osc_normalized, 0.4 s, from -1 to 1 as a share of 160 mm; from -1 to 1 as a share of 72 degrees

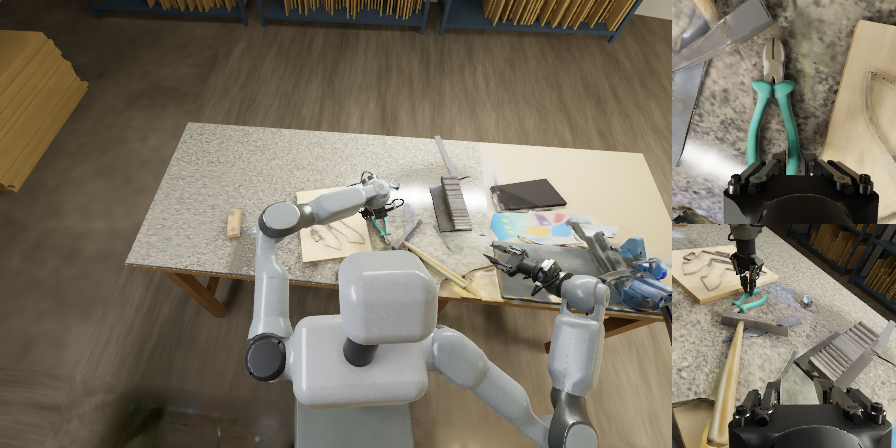R 325 -473 176, 69 43 -58, 67 -67 31, 38. L 565 -122 17, 20 -9 -98, -27 95 -15, 18. Camera -148 43 1234, 50 -1 -87, -5 -100 -2

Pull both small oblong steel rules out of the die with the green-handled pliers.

[0.166, 0.546, 0.108, -0.203, -0.124, 0.213, 0.15, 0.002, 0.001, -0.002, -0.004, -0.002, -0.002, 1.00]
